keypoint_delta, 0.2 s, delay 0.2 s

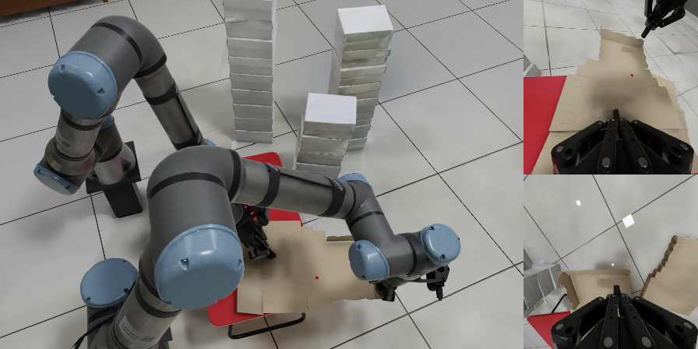R 274 1026 446, -18 97 18, -9 17 -98, 1. L 20 1071 540, 58 79 -20, 1 -26 -97, 0. Camera 1088, 0 80 60, 100 0 0

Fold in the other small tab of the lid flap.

R513517449506488535506492545 L500500500500501504500499496
